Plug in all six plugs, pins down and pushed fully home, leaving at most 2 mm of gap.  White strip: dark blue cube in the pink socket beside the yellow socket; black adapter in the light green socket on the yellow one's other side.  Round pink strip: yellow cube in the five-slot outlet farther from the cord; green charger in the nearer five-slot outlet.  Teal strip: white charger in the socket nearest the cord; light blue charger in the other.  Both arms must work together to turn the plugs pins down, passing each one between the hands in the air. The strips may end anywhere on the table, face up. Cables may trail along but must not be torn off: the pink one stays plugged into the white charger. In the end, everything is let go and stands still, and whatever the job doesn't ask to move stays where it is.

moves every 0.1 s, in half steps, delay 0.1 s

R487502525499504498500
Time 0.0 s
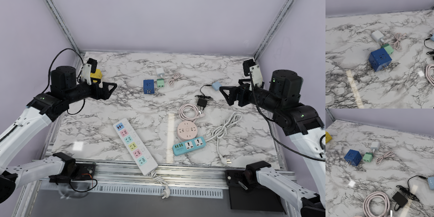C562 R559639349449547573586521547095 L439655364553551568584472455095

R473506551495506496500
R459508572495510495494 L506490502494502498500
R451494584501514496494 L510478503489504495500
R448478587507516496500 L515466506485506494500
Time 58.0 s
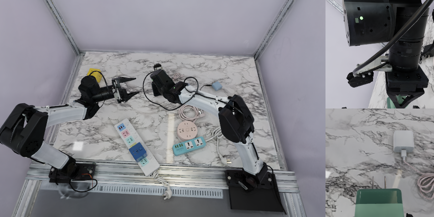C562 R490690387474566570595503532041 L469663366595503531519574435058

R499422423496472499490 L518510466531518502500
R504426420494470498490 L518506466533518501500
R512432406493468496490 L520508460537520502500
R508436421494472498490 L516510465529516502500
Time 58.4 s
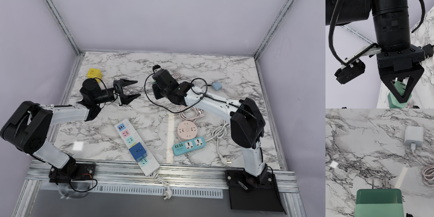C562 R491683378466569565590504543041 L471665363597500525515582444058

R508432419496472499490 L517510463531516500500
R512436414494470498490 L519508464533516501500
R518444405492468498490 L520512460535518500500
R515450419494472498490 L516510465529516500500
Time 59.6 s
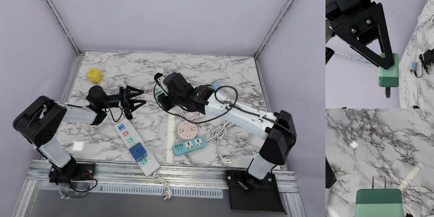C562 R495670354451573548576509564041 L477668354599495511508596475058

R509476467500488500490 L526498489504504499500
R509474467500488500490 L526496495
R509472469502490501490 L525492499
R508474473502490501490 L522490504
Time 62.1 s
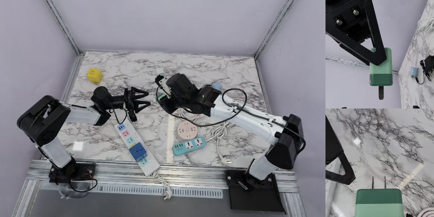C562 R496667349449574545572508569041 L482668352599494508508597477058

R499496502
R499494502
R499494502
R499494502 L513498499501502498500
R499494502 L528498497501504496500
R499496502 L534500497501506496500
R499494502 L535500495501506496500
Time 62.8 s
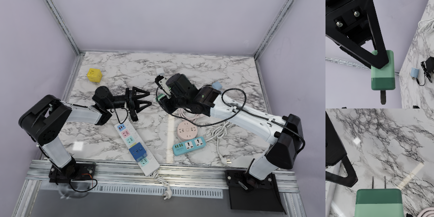C562 R496667349449574545572508569041 L484668352600494507507597477058

R499494502 L528496497501504496500
R498496499 L525492499502504494500
R498496499 L525492499502504494500
R498496499 L525494499501504496500
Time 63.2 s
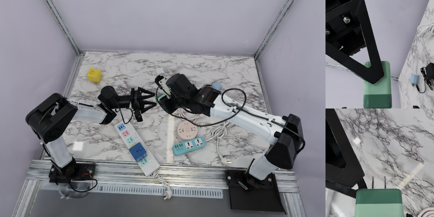C562 R496667349449574545572508569041 L489669352600494503507597477058

R499496502 L517494499
R499496502 L515490500501504496500
R499496502 L515494500
R500496500 L513496499501502496500
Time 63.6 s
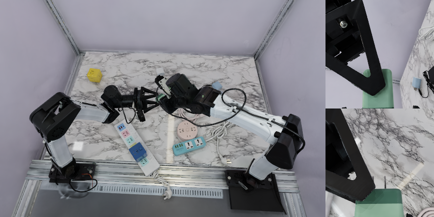C562 R496667349449574545572508569041 L492668352600492502508597478058

L515498498
L515498498501504496500
L513492504
L509490505
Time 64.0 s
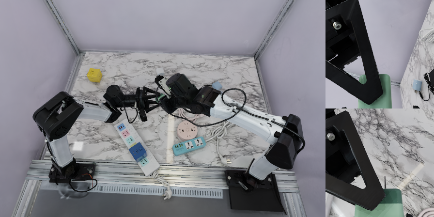C562 R496667349449574545572508569041 L495669352600492500508597478058

L504490501
L501494498
hold
hold
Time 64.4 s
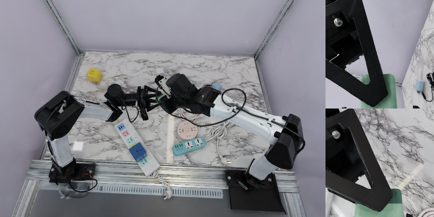C562 R496667349449574545572508569041 L496668353600491500508597479058

hold
hold
hold
hold
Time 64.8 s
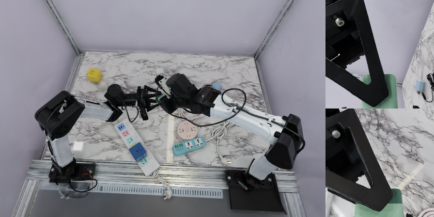C562 R496667349449574545572508569041 L495668353600491500509597478058

hold
hold
hold
hold
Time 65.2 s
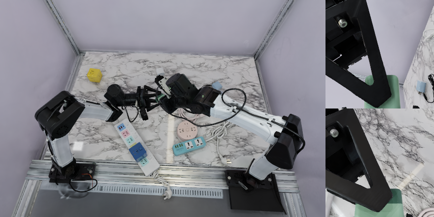C562 R496667349449573545572508569041 L495667353600490500510597479058

L501502498500500500460
L501502498500500500460
L500502500500500500460
L500500500500500500474
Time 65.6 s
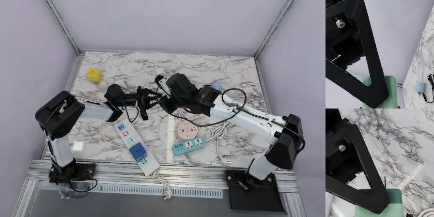C562 R496667349449573545572508569041 L496668353600490500509597478027

L500500500500500500474
L500500500500500500474
R500500500500500500524
R500500500500500500524
R500500500500500500523
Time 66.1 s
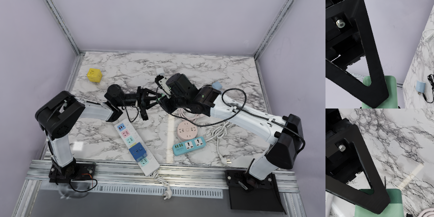C562 R496667349449573545572508569052 L496668353600490500509597478026

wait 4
R503496497
R505492495501500502500
R511480489503500503500
R519472483505500505500
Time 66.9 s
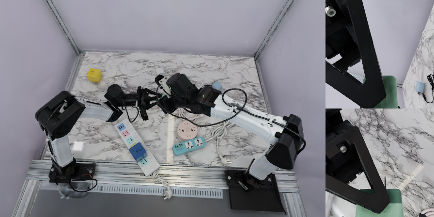C562 R496666349449573546572508569063 L496668353600490500509597478026

R530464473506498508500
R539464463506498508500
R545464459507494510500 L501492498499498498490
R545460459511490513500 L501484496497494497490
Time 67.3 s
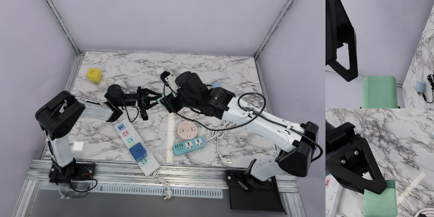C562 R501655346443566549571510569063 L496668353600490500509597478026

R540464461513488514500 L504480495495492495490
R537460463520482518505 L503452490489482487490
R537456465525478522505 L500424485481474478490
R520478481520482516505 L494412486480472476490
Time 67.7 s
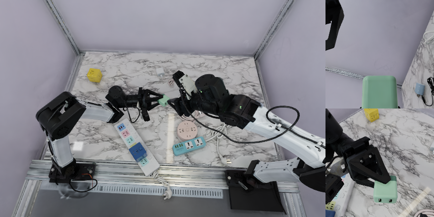C562 R508644339433554551566512574067 L497667351599489502511596475026

R499496496516486509500 L488408490485472473490
R479516507512488503500 L483422501486474475490
R476540512505490497500 L481446507486478482490
R480546511502492494500 L483460508487480486490
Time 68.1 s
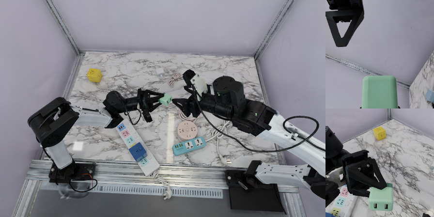C562 R510636336425541552560510579070 L498657347597480511522592469026

R482540512502494494500 L481462507491484487490
R482544514500496494500 L484460500494486486490
R479552517498498491500 L482458499496488486490
R478560519496498491500 L482458499496488486490
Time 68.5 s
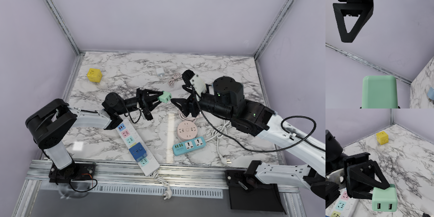C562 R509635337423537552558509581070 L498655348596478517527590465026

R478562519494498490500 L482460497497488487490
R484560514495498488500 L484464500499490489490
R487554511494500490500 L484472500500492492490
R489552509494500490500 L483474501500492494490
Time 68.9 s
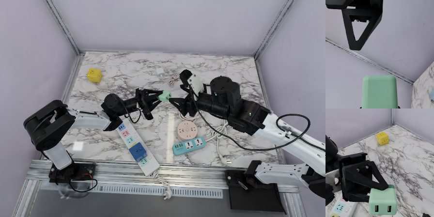C562 R507636338423537552558509581070 L498653347595475520531588464026

R489552509494500490500 L484476500502494494490
R491554510493500488500 L485476500502494494490
R492550508495500488500 L487480501502494494490
R495532505496500493500 L493488502
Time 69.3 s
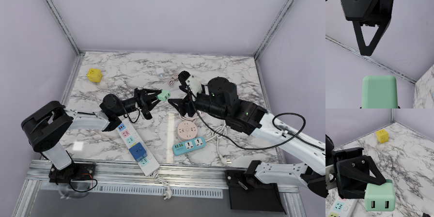C562 R506640339424539551558509581070 L496650347594474522533588465026

R500514500 L495498503
L499502502
R502496501
R500496500
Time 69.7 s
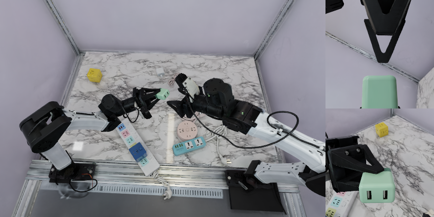C562 R506644339425542550558509581070 L496649348593472524535587466026

R500496500
R500496500
R500496500
R500496500
R500496500
R500496500
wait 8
R482502503499498498500
R467508507497496495500
R467508507
R465510513
R470508512497498497500
R471500513
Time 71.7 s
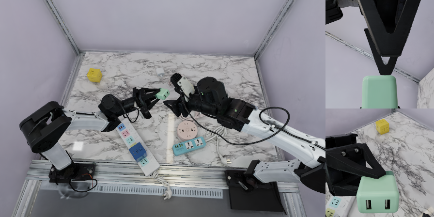C562 R502646341425545549558509581070 L495649348593472524535587466026

R473498513
R476500510498498499500
R476498510
R476496510
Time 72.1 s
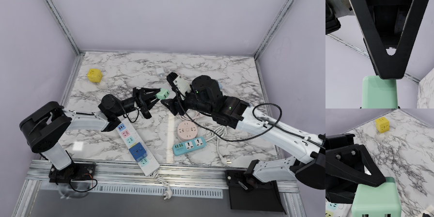C562 R500648343426547548558509581070 L495649348593472524535587466026

R478498511500500500500
R478500511501500498500
R481498509
R484496506
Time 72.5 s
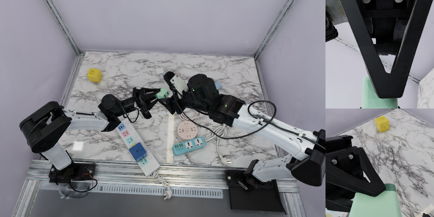C562 R498649344426548548558509581070 L495649348593472524535587466026

R487494501
R489492501
R489492501
R489492501
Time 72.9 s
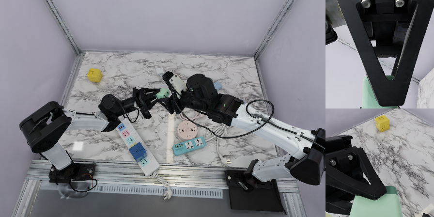C562 R497649345426548548558509581070 L495649348593472524535587466026

R491492502
R496496501
hold
hold
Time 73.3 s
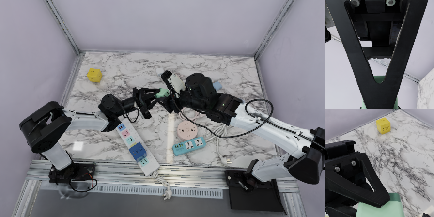C562 R496648345426547548558509581070 L496649348593472524535587466026

hold
R500502500498500499460
R500502500498500499460
R500502500498500499460
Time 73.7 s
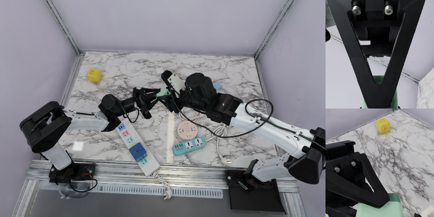C562 R496648345426547548558508581048 L496649348593472523535587466026

R501502498498500499460
R501502498498498499460
R501502498498498499460
L500500500500500500523
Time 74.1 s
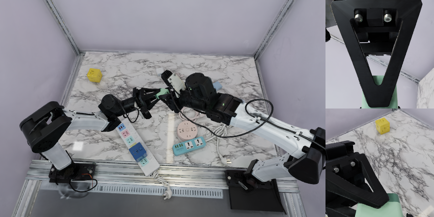C562 R496648345426547548558508581041 L496649348593472523535587466027

L500498500500500500523
L500500500500500500521
hold
hold
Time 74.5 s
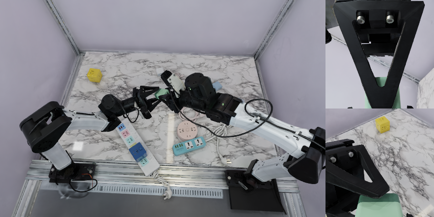C562 R496649345427548548558508581041 L496649348593472523535587466048

hold
hold
L496500499
L494500498
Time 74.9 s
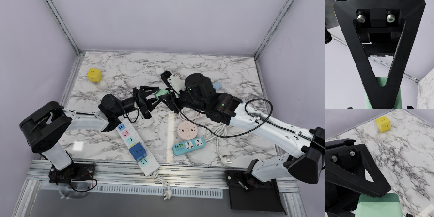C562 R496649345426548547558509581041 L496649348593472523535587466048

L484504498499498502500
L473508494
L457512490496496505500
L444510484496494505500
R519502505501502496490 L448504492495486505500
R538506513503502490490 L463508498492480508500
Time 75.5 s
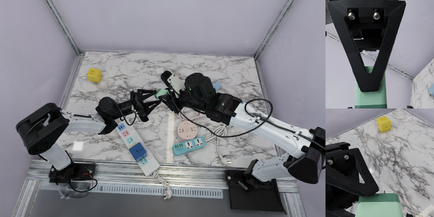C562 R496649345426548547558509581041 L492652345594475524532587464048

R564512516503500482490 L492522508487474515500
R589514517504500478490 L513534514483470522500
R601514512505498474490 L527540514484468527500
R577512499503496480490 L518530518488472521500
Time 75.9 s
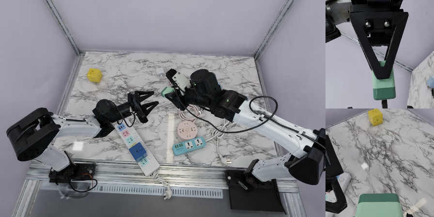C562 R504650349431553549559503580041 L491654344593481532531587462048

R576526490500494477490 L519518522492472521500
R579544487495494474490 L519508520497470520500
R593552487492494469490 L525506515498470522500
R580548487493496473490 L518500509499476518500
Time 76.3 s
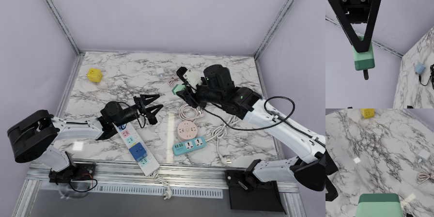C562 R513649350434556550559497581041 L495659345591492541526588460048

R579548477493492473490 L514504508500476521494
R580552468492488471490 L510506507502474523494
R591558465488488468490 L516504502503472526500
R577550472489492474490 L510498501504478522500
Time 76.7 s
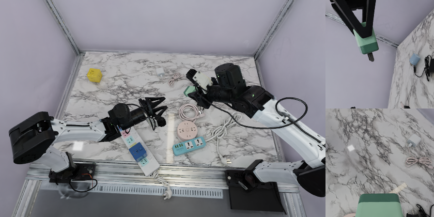C562 R527652350441564549557490582041 L501662343587502549520590460043

R573556460485488471490 L506500500506476524500
R572564450482484468490 L504504499506474529500
R577568447479482465490 L506502493506474529500
R576572443475478462490 L510498480511474534500
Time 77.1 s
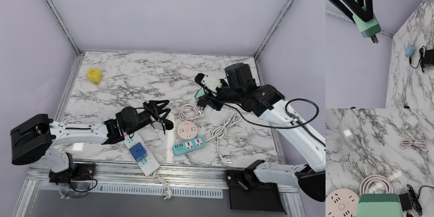C562 R537656348448572545552485584041 L504663341582511556513592463043

R568576436470472458490 L505502476513472541500
R545576436468466458490 L497504472516470546500
R524574442466462457490 L492504471519468551500
R497572458468460458490 L481504470523468552500
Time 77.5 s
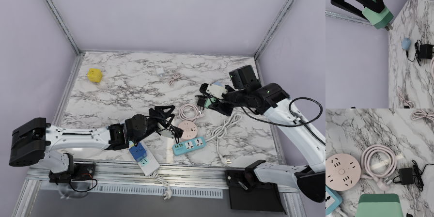C562 R546664342458584533540485590041 L508662333575520563502595468043

R482572468471460456490 L473502470524468555500
R467572468476460454490 L467502470528470556500
R464572471478462454490 L461498468530470556500
R464576471480462453490 L459492470530472554500
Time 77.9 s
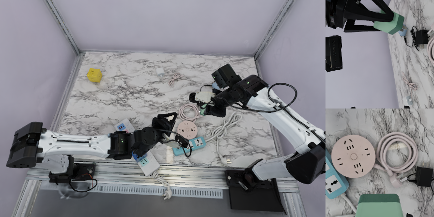C562 R541673339469594515518490598041 L509659325565526572485596478043

R468578472482464453490 L456488471531474552500
R488560476486474463490 L460492489524480540500
R496556476488480468490 L463496498520482533500
R505550476492484471490 L467500505517484528500
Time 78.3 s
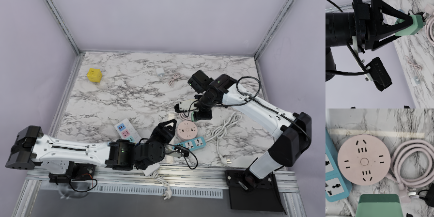C562 R532682337484599505499495600041 L506657318555528578470594487043

R502552478493484473490 L472494505516486523500
R498554477491484474490 L477490502514488518500
R503546480492486477490 L482492499512490516500
R510540486495492482490 L483492501511492513500
